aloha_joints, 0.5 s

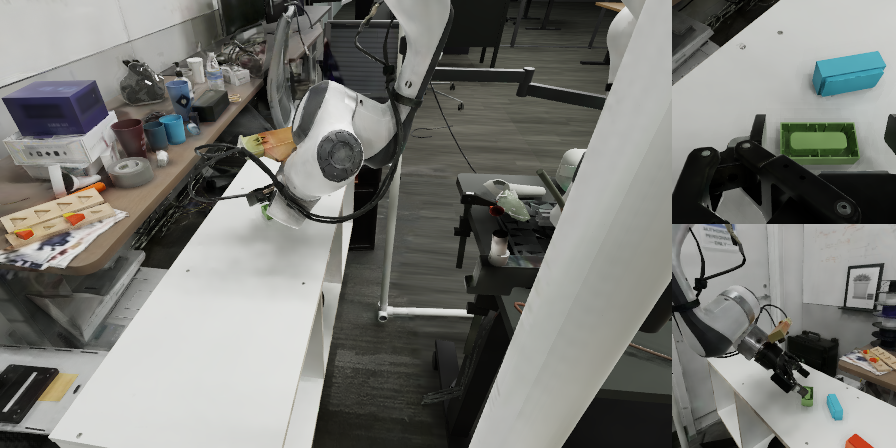R joints 4 38 5 -116 -98 134 -35, 643 -19 54, 50 -62 -61, -78 -63 0, 88. Camera 417 652 497, 11 -79 -60, -99 -14 0
[0.077, 0.662, 0.088, -2.016, -1.711, 2.333, -0.618, 1.00]

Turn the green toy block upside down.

[0.081, 0.736, 0.080, -1.971, -1.741, 2.331, -0.580, 1.00]
